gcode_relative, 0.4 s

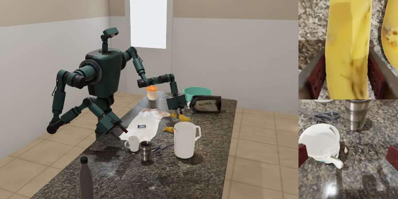R 323 -416 118, 78 0 -62, -1 -100 -2, 86. L 558 24 89, 28 -18 -94, -48 -88 3, 33. Camera 948 -1679 847, -32 88 -34, 94 34 0

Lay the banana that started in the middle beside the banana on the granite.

T2 G91 G1 X-1.8 Y-19.6 Z-51.3 A-0.3 B0.4 C-3.2 S28.8
